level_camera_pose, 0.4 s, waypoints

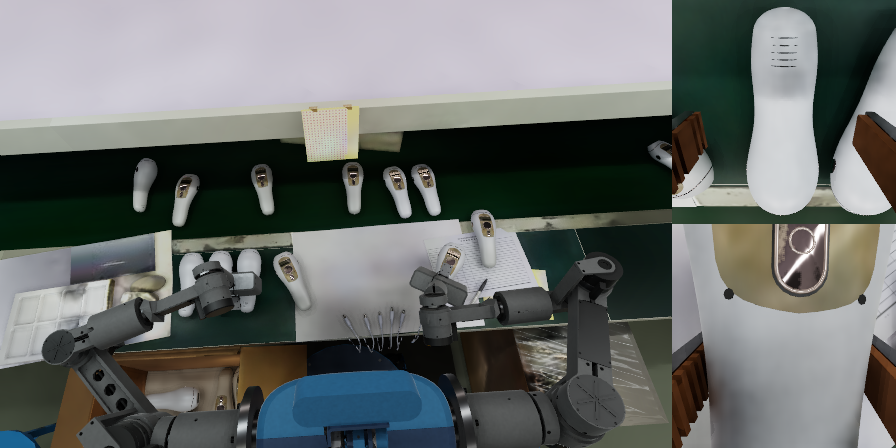R 277 1029 344, 31 85 43, 88 -8 -48, 51. L -286 1018 311, -1 99 14, -100 0 -7, 61. Camera 1124, -2 89 46, 100 2 0
R569757336531585543588492452051 L429755328499599514400500493061

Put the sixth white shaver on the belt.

R559757339526585546592493462009 L429755328499599515400500494060
